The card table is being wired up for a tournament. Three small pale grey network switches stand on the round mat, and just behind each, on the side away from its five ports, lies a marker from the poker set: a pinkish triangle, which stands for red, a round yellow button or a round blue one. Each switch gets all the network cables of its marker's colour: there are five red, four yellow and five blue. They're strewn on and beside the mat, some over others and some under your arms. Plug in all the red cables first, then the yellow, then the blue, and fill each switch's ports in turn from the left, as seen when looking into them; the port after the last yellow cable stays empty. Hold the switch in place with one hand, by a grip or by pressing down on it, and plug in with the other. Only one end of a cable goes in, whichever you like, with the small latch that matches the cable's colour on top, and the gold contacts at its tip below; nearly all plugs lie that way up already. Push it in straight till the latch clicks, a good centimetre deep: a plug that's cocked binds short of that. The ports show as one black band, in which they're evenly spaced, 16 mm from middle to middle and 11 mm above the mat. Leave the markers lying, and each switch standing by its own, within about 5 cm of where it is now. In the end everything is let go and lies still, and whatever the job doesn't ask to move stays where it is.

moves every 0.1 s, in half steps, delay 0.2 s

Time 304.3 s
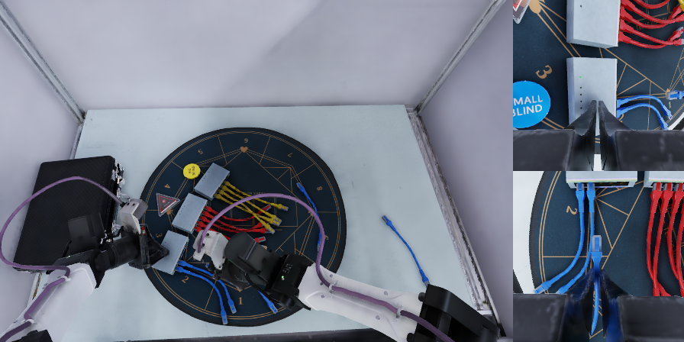C561 R481694287429568520531504595005 L447702299558566549581449473000

R444498524515500521495 L493532463478496510500
R448492523515500521495 L493532463478496510500
R450482522515500521495 L493532463478496510500
R450478524515502521495 L493532463478496510500
R450478524513502521495 L493532463478496510500
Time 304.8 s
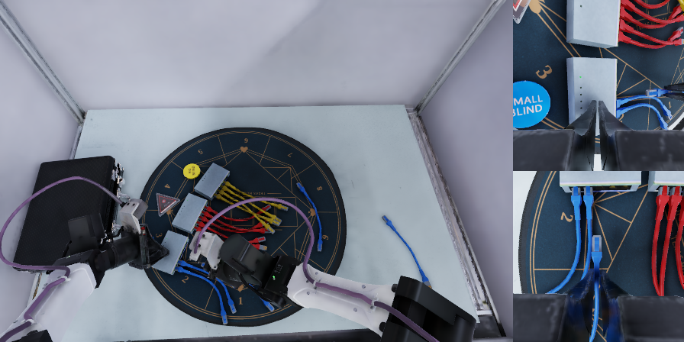C561 R477701288428566521531503595005 L447702299558566549581449473000

R450478524513502520495 L493532463478496510500
R450476524513500521495 L493532463478496510500
R450466524515500521495 L493532463478496510500
R450458524516500523495 L493532463478496510500
R450452524516500523495 L493532463478496510500
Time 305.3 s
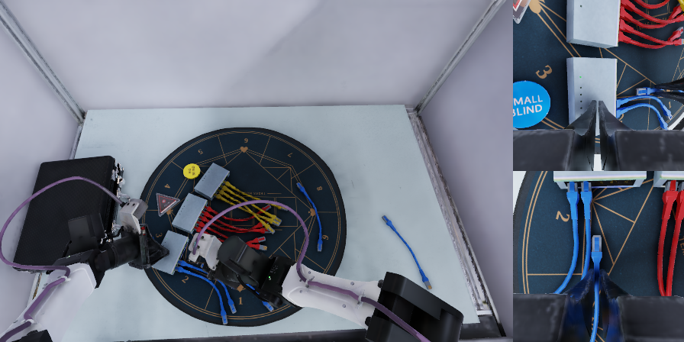C561 R477705288429567521531504595005 L447702299558566549581449473000

R450452524516500523495 L493532463478496510500
R452452524516500523495 L493532463478496510500
R452452522516500523495 L493532463478496510500
R456454521515500521495 L493532463478496510500
R463460519512500518495 L493532463478496510500
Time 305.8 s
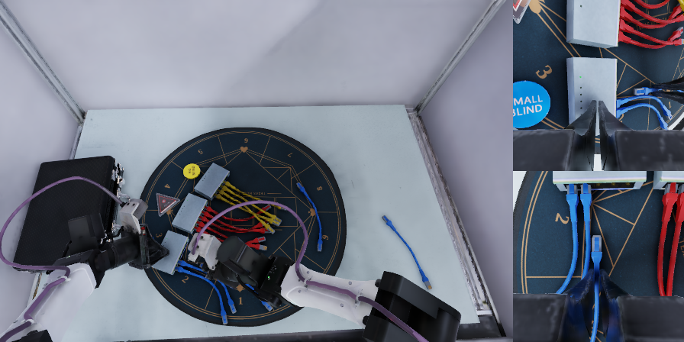C561 R475704289427565522531503595005 L447702299558566549581449473000

R475472514509500512495 L493532463478496510500
R486484510506500509495 L493532463478496510500
R495494505 L491532463478496510500
L493532463478496510500
R504504499 L493532463478496510500
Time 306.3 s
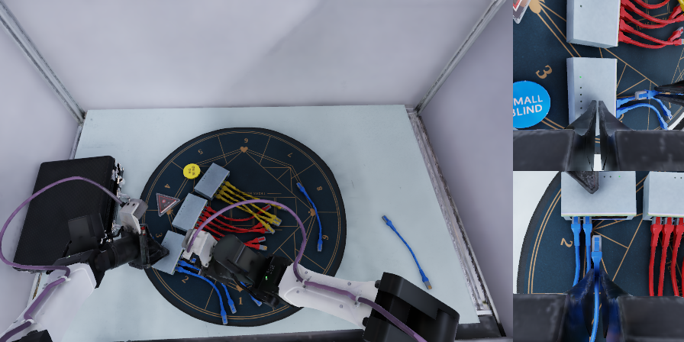C561 R470699291422558525531501595005 L447702299558566549581449473000

R506508499 L493532463478496510500
R506508499 L493532463478496510500
R506508499 L493532463478496510500
R506508499 L493532463478496510500
R506508499 L493532463478496510500
R506508499 L493532463478496510500
R506506499 L493532463478496510500
R506506499 L493532463478496510500
R506506499 L493532463478496510500
R506506499 L493532463478496510500
R506506499 L493532463478496510500
R505506497 L493532463478496510500
R503504497 L491532463478496510500
R503504497 L493532463478496510500
L493532463478496510500
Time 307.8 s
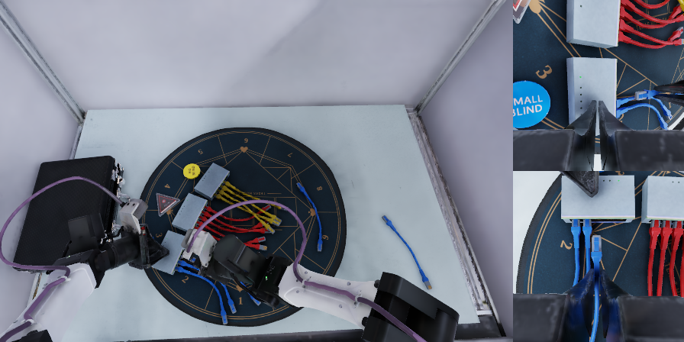C561 R470699291422557525531500595005 L447702299558566549581449473000

L493532463478496510500
L493532463478496510500
L493532463478496510500
L493532463478496510500
R491508504 L493532463478496510500
R483514508 L493532463478496510500
R480516509 L493532463478496510500
R472510513 L493532463478496510500
R464492515501500506495 L493532463478496510500
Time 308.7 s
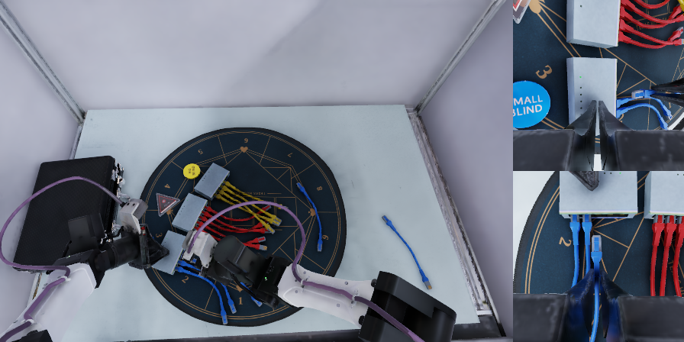C561 R471704291424560524531501595006 L447702299558566549581449473000

R459480518504500509495 L493532463478496510500
R461482516504500509495 L493532463478496510500
R466486514504500507494 L493532463478496510500
R470484511504500507495 L493532463478496510500
R473482509502500508495 L493532463478496510500
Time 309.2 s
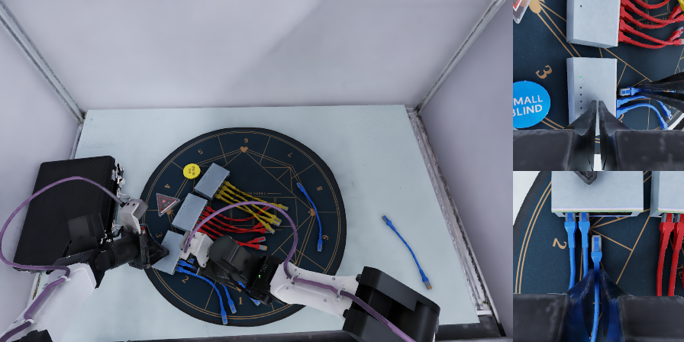C561 R469706292424561524531501595006 L447702299558566549581449473000

R477482508502500508495 L491532463478496510500
R479482507501500506494 L493532463478496510500
R479482507503500505495 L493532463478496510500
R481484507503500505494 L493532463478496510500
R481486505 L493532463478496510500
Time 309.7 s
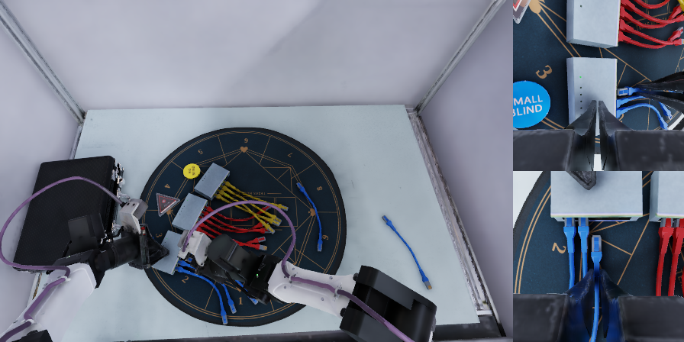C561 R467706293424560524531501595006 L447702299558566549581449473000

R481490505 L493532463478496510500
R484494502 L493532463478496510500
R492498500 L493532463478496510500
L493532463478496510500
L493532463478496510500
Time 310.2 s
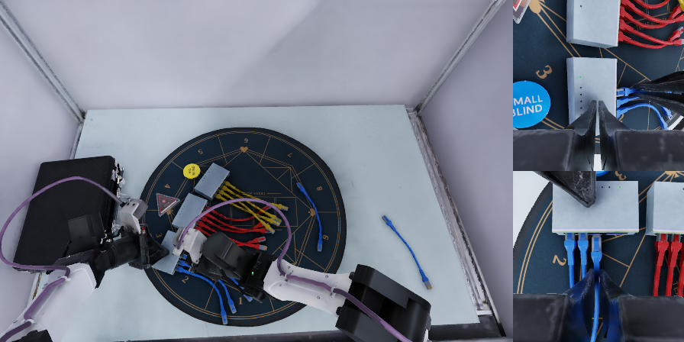C561 R464704294423558525531500595006 L447702299558566549581449473000

L493532463478496510500
L493532463478496510500
L493532463478496510500
L493532463478496510500
L493532463478496510500
L493532463478496510500
L493532463478496510500
R498498500 L493532463478496510500
R498496500 L491532463478496510500
L491532463478496510500
L493532463478496510500
L493532463478496510500
L493532463478496510500
L493532463478496510500
L493532463478496510500
L493532463478496510500
R498502500 L493532463478496510500
R496502501 L493532463478496510500
R494502501 L493532463478496510500
R494506501 L493532463478496510500
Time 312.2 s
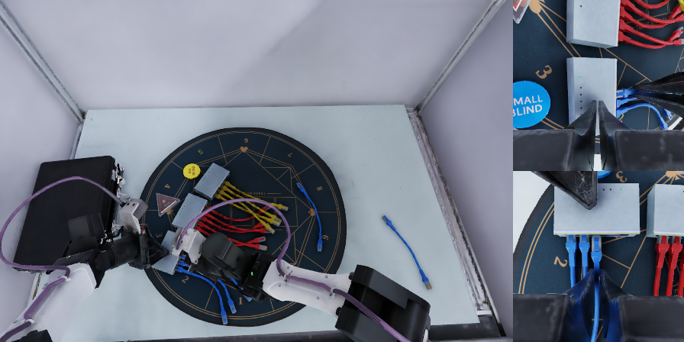C561 R464704294422558525531500595006 L447702299558566549581449473000

R485498506501500504494 L493532463478496510500
R475490508502500508494 L493532463478496510500
R466478512505500513494 L493532463478496510500
R458468514506500517494 L493532463478496510500
R464468513506500515494 L493532463478496510500
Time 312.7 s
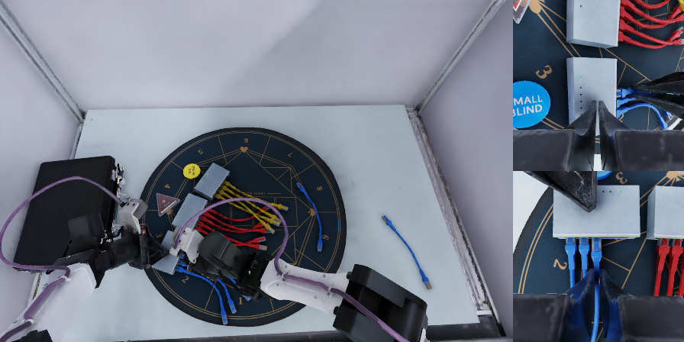C561 R462705294423559525531500595006 L447702299558566549581449473000

R468468512506500515494 L493532463478496510500
R480474509505500511495 L493532463478496510500
R487480505502500510494 L493532463478496510500
R489486505502500508494 L493532463478496510500
R493490504501500506494 L493532463478496510500
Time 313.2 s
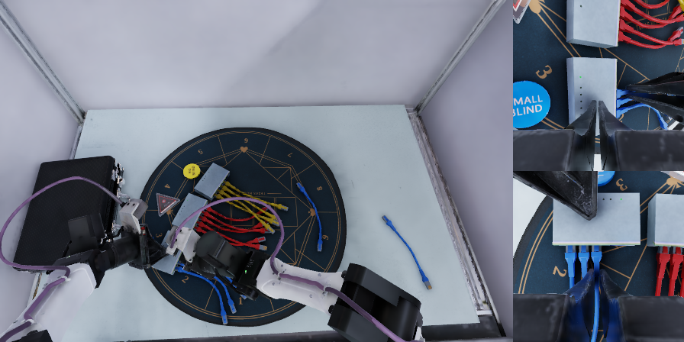C561 R461705295423558525531500595006 L447702299558566549581449473000

R497494503501500504494 L493532463478496510500
R500500502498502500494 L493532463478496510500
R502502501 L493532463478496510500
L491532463478496510500
L493532463478496510500
L493532463478496510500
L493532463478496510500
L493532463478496510500
L493532463478496510500
L493532463478496510500
L493532463478496510500
R502502501500500500514 L493532463478496510500
R504502499500500500507 L493532463478496510500
R508496498500500500505 L493532463478496510500
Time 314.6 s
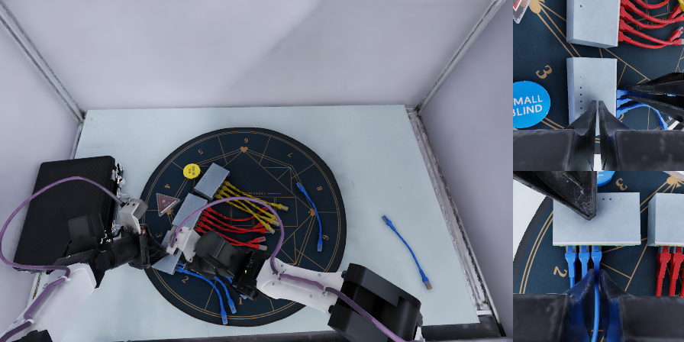C561 R461705295423558525531500595006 L447702299558566549581449473000

R511490495 L493532463478496510500
R517444494 L493532463478496510500
R521398493 L491532463478496510500
R545368506500504500500 L493532463478496510500
R561346522503508503500 L493532463478496510500
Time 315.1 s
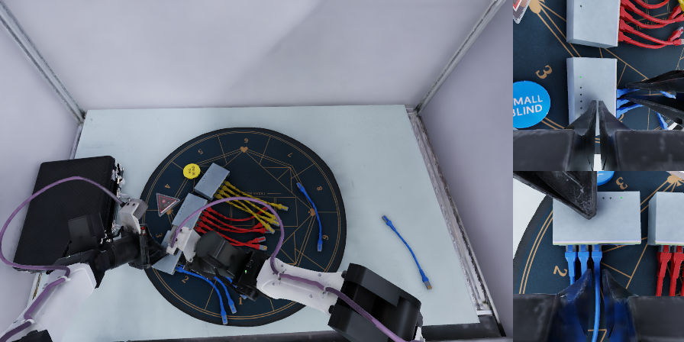C561 R462704294424560525531501595012 L447702299558566549581449473000

R573378540503514505500 L493532463478496510500
R586428551502518501500 L493532463478496510500
R594478549500518498500 L493532463478496510500
R578514526496512493500 L493532463478496510500
R576516525496512493500 L493532463478496510500
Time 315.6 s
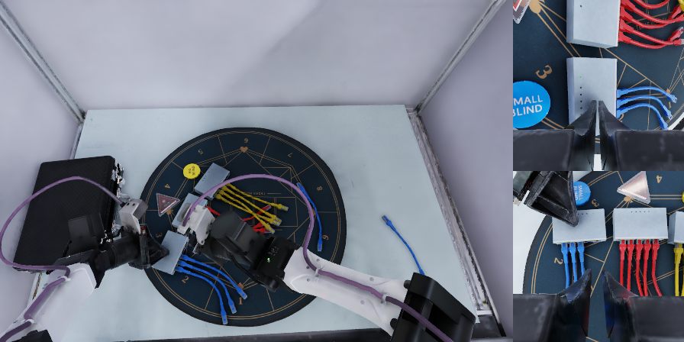C561 R472683302423555533539500592012 L447702299558566549581449473000

R573498530500512498500 L493532463478496510500
R583488538502516500500 L491532463478496510500
R568480533503512503500 L493532463478496510500
R566478535505512505500 L493532463478496510500
R566482534505512505500 L493532463478496510500
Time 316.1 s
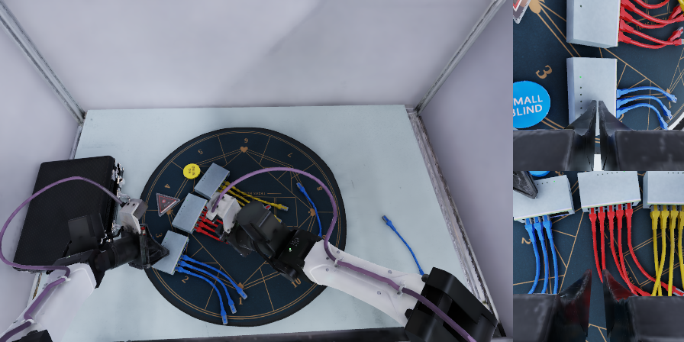C561 R487688309430560539549501587012 L447702299558566549581449473000

R577486539505514503500 L493532463478496510500
R559482533505510505500 L493532463478496510500
R558478535506510507500 L493532463478496510500
R560480535508508506500 L493532463478496510500
R573484540505510505500 L493532463478496510500
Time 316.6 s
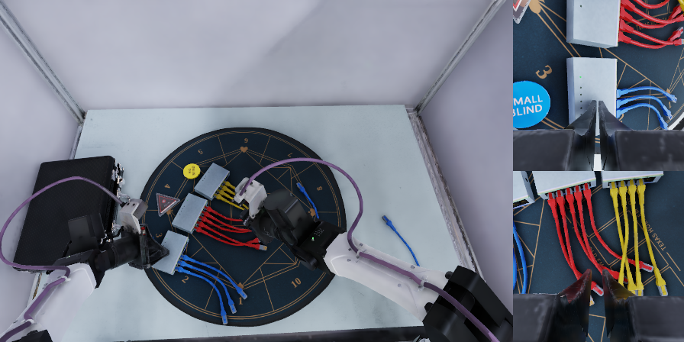C561 R500689316435561546559501581012 L447702299558566549581449473000

R559482531507508504500 L493532463478496510500
R557480533507508504500 L493532463478496510500
R557480530507506504500 L493532463478496510500
R569484537507508504500 L493532463478496510500
R559484531507506502500 L493532463478496510500
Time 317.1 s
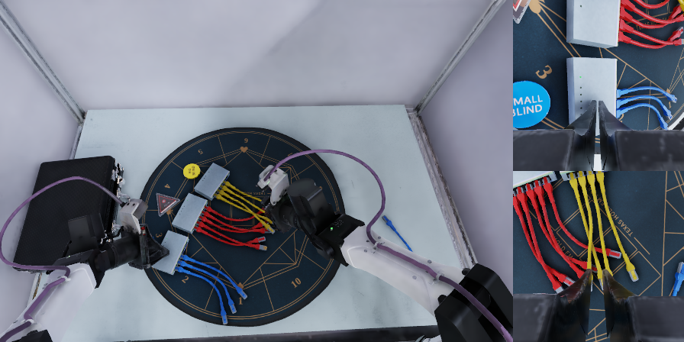C561 R511689323440561552566502575012 L447702299558566549581449473000

R561484531507506502500 L493532463478496510500
R558484529507506502500 L493532463478496510500
R568486535507508502500 L493532463478496510500
R556486528507506502500 L493532463478496510500
R558488529507508502500 L493532463478496510500
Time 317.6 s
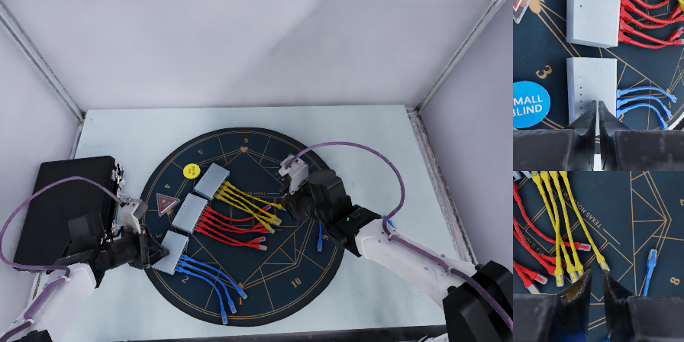C561 R524690332445561558574502568012 L447702299558566549581449473000

R557494530507506502500 L491532463478496510500
R563498532507508502500 L493532463478496510500
R554500528506508501500 L493532463478496510500
R535518516 L493532463478496510500
R513532503 L493532463478496510500
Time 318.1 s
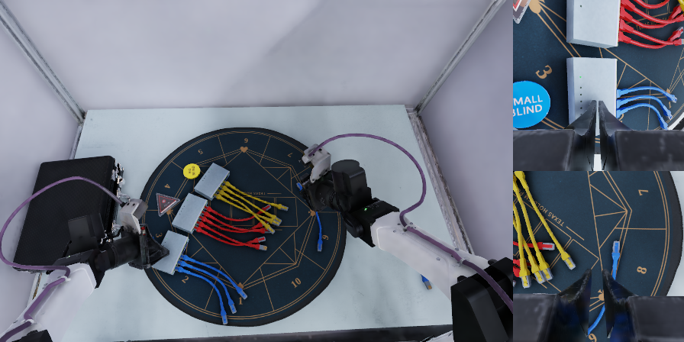C561 R537690340452559565581501559012 L447702299558566549581449473000

R506544499502494500500 L493532463478496510500
R505550495502492500500 L493532463478496510500
R505544497502492500500 L493532463478496510500
R506534499502494500500 L493532463478496510500
R504526501504494499500 L491532463478496510500
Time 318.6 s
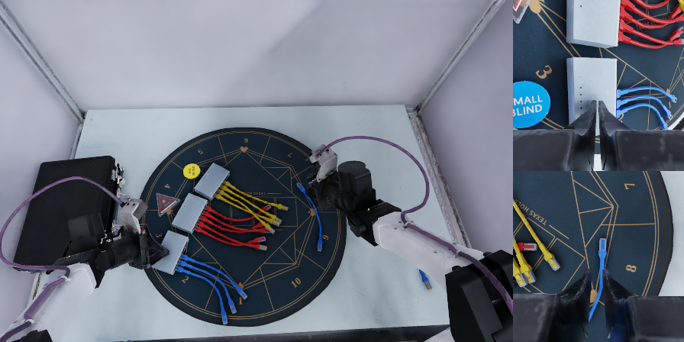C561 R539695340452559565581501558012 L447702299558566549581449473000

R502526500502494500500 L493532463478496510500
R505530497502494500500 L493532463478496510500
R505530497 L493532463478496510500
R505524495 L493532463478496510500
R503518495 L493532463478496510500
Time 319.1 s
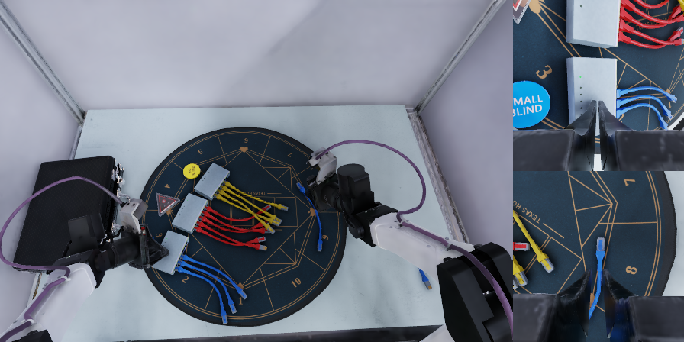C561 R540698341452558566581501558012 L447702299558566549581449473000

R502512493500494500500 L493532463478496510500
R502512493500494500500 L493532463478496510500
R502514491500494498500 L493532463478496510500
R502514491500494498500 L493532463478496510500
R502514491 L493532463478496510500
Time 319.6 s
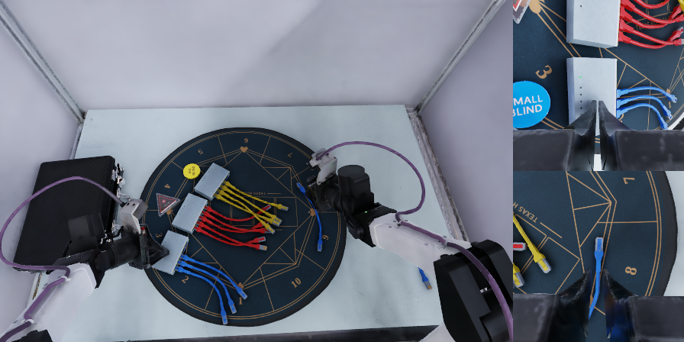C561 R540699342452557566581501558012 L447702299558566549581449473000

R502510493 L493532463478496510500
R501504498 L493532463478496510500
L491532463478496510500
L493532463478496510500
L493532463478496510500
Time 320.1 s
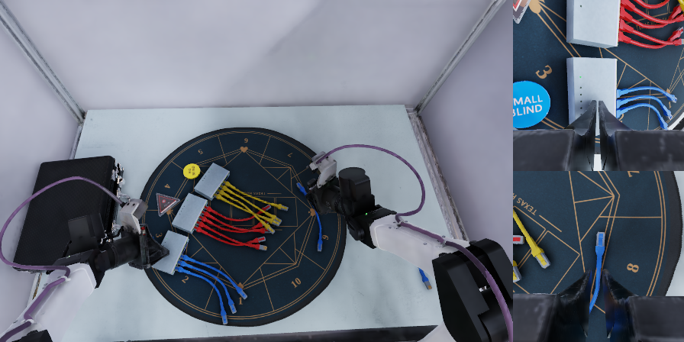C561 R540701340451558565580500560012 L447702299558566549581449473000

L491532463478496510500
R496508507500500500516 L493532463478496510500
R493514512500500500516 L493532463478496510500
R491518514500500500512 L493532463478496510500
R491514514 L493532463478496510500
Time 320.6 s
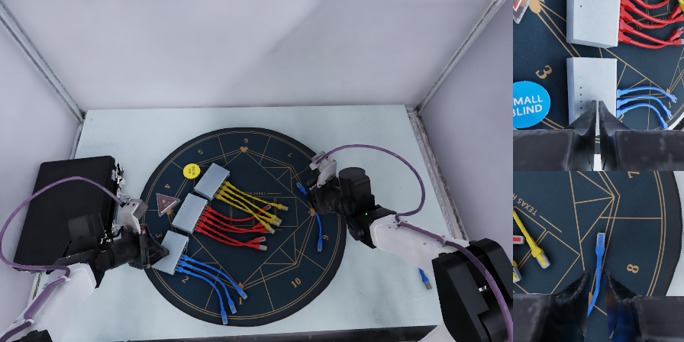C561 R540702341451558564580500561027 L447702299558566549581449473000

R491504514 L493532463478496510500
R492496516507502502500 L493532463478496510500
R491498514507500502500 L491532463478496510500
R493504512 L493532463478496510500
R494506508 L493532463478496510500
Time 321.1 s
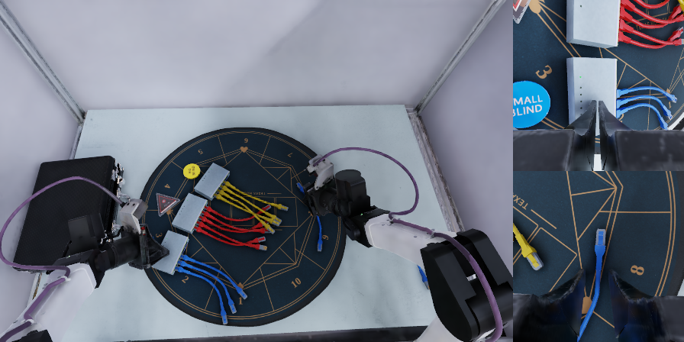C561 R540706341451559564580501561027 L447702299558566549581449473000

R495504505 L493532463478496510500
R496502501 L493532463478496510500
R498504499 L493532463478496510500
R498504499 L493532463478496510500
R498504499 L491532463478496510500
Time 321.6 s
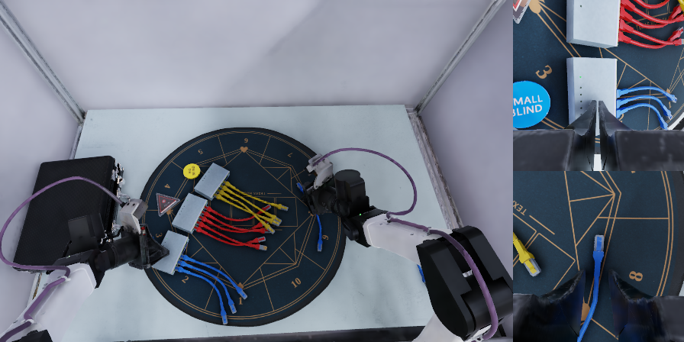C561 R539706343450557565580500561027 L447702299558566549581449473000

L493532463478496510500
L494532465478496510500
L493532463478496510500
L493532463478496510500
L491532463478496510500
L493532463478496510500
L493532463478496510500
L493532463478496510500
L493532463478496510500
L493532463478496510500
R502502500498502500472 L493532463478496510500
R502502500498502500472 L493532463478496510500
R501502498498502500482 L493532463478496510500
R501502498498502500494 L493532463478496510500
R501502498498502500494 L491532463478496510500
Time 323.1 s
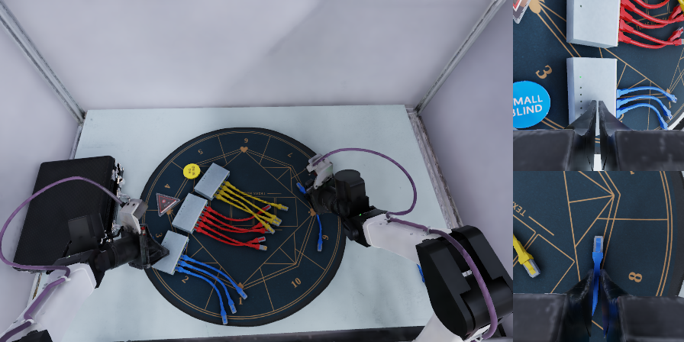C561 R539706343450557566580500561006 L447702299558566549581449473000

R501502498498502500494 L493532463478496510500
L493532463478496510500
L493532463478496510500
L493532463478496510500
L491532463478496510500
R501488498 L493532463478496510500
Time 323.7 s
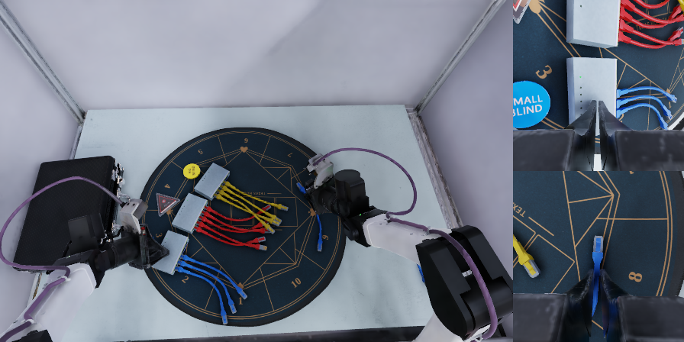C561 R540706343451557566580500560006 L447702299558566549581449473000

R501472498 L493532463478496510500
R501428498 L493532463478496510500
R501384498 L493532463478496510500
R500344500 L493532463478496510500
R495350512511498503494 L493532463478496510500
R494338516514498505494 L493532463478496510500
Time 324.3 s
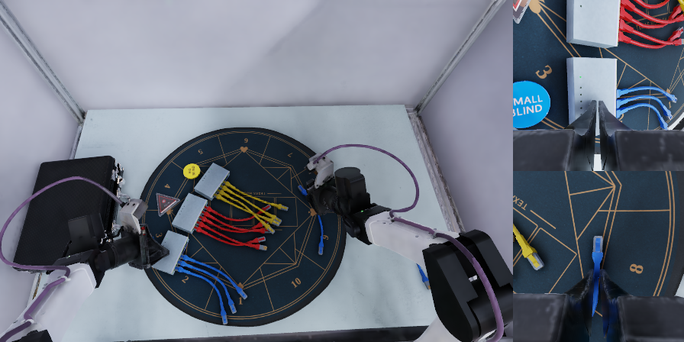C561 R541701340453563562580503559006 L447702299558566549581449473000

R496346507511498503494 L493532463478496510500
R496336501506498501494 L493532463478496510500
R495356503511498503494 L493532463478496510500
R475360481514492505494 L493532463478496510500
R456376455511484503494 L493532463478496510500
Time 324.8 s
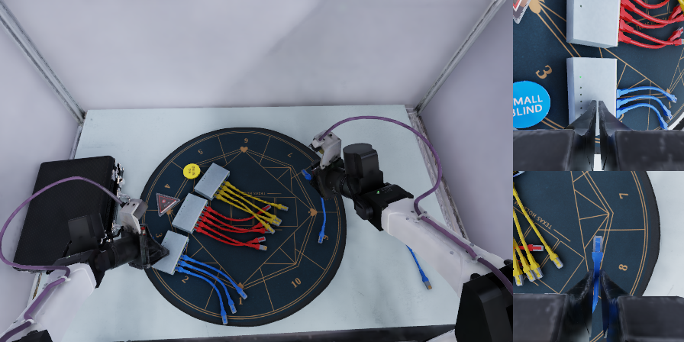C561 R540678343452562563581502559006 L447702299558566549581449473000

R435404435509478502494 L491532463478496510500
R422414432512474505495 L493532463478496510500
R424428434516474506495 L493532463478496510500
R429442437514476509495 L493532463478496510500
R429452437514476509495 L493532463478496510500
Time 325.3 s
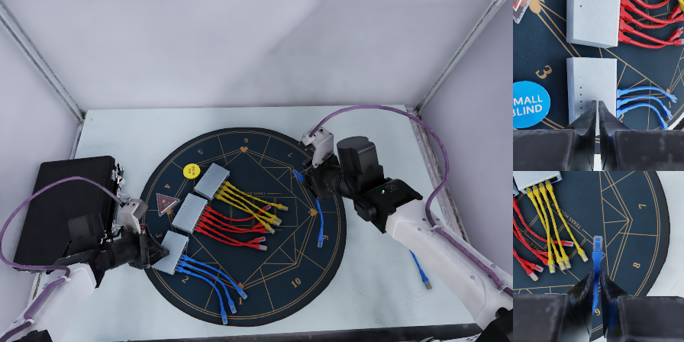C561 R529669333446563556573502568006 L447702299558566549581449473000

R430460432512476507495 L493532463478496510500
R430464432512476507495 L493532463478496510500
R430464432513476509495 L493532463478496510500
R433464434513476509495 L493532463478496510500
R431462434513476511495 L493532463478496510500
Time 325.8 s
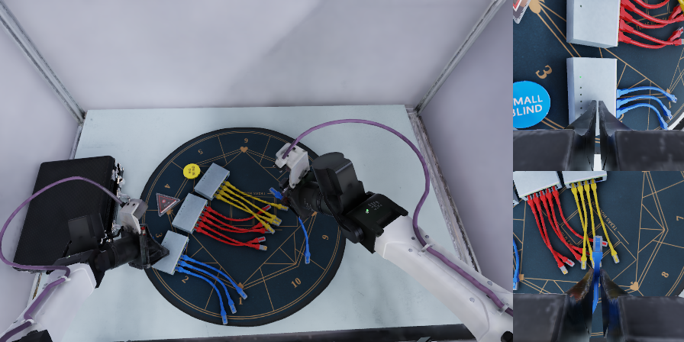C561 R516669320438563546562503579006 L447702299558566549581449473000

R427458437515476511495 L491532463478496510500
R427458437515476513495 L491532463478496510500
R427456437513478513495 L493532463478496510500
R426458440513478513495 L493532463478496510500
R426458442514478515495 L491532463478496510500
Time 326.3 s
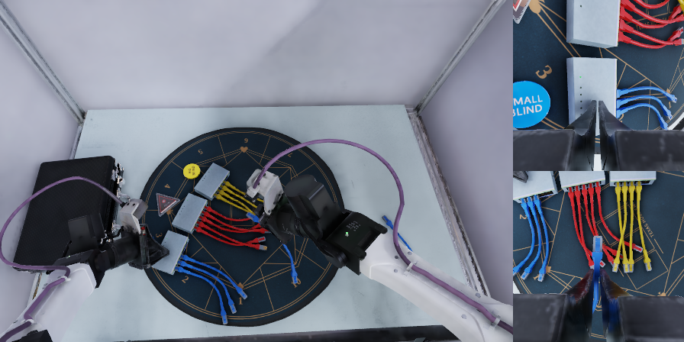C561 R503670306432564535548503588006 L447702299558566549581449473000

R421470447514476515495 L493532463478496510500
R416480452512476516495 L493532463478496510500
R416490459512478516495 L493532463478496510500
R423514478510484516495 L493532463478496510500
R428528493512490516495 L493532463478496510500
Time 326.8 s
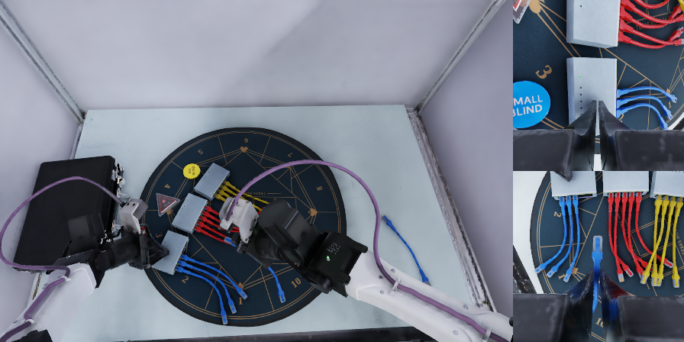C561 R492672293428564525535503594006 L447702299558566549581449473000

R434538508512496518495 L493532463478496510500
R441550512510498516495 L493532463478496510500
R442552516511498518495 L493532463478496510500
R443542518513498520495 L493532463478496510500
R449516518513498520495 L493532463478496510500
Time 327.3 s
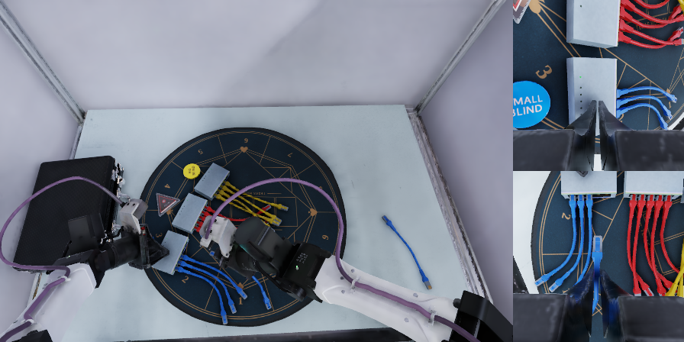C561 R484685291428565522532503595006 L447702299558566549581449473000

R448504517513498520495 L493532463478496510500
R450494516513498521495 L493532463478496510500
R450494516513498520495 L493532463478496510500
R454494513511498518495 L493532463478496510500
R458490512510498516495 L493532463478496510500
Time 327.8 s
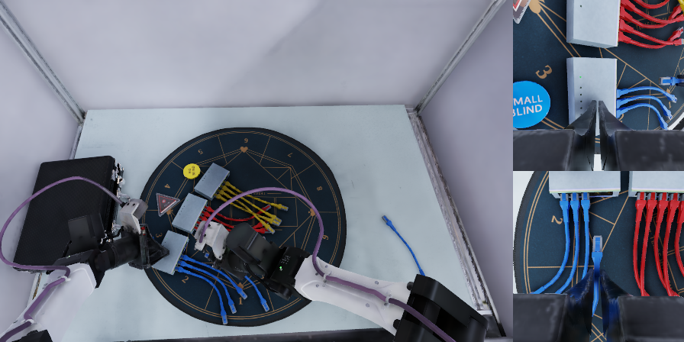C561 R479697293427564523532502595006 L447702299558566549581449473000

R460482512511498518495 L491532463478496510500
R458474512511498518495 L491532463478496510500
R458470512513498520495 L493532463478496510500
R458472512512496518495 L493532463478496510500
R456470513512496518495 L492532465478496510500
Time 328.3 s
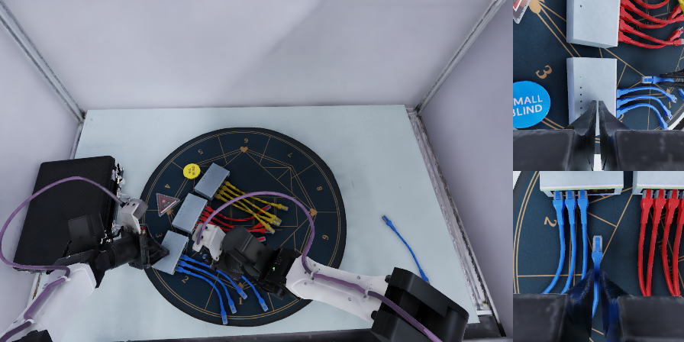C561 R478702293428565523532503595006 L447702299558566549581449473000

R460466514511496518495 L493532463478496510500
R460458514511496520495 L493532463478496510500
R460450514513496520495 L493532463478496510500
R460448514513496521495 L493532463478496510500
R462448513513496520495 L493532463478496510500
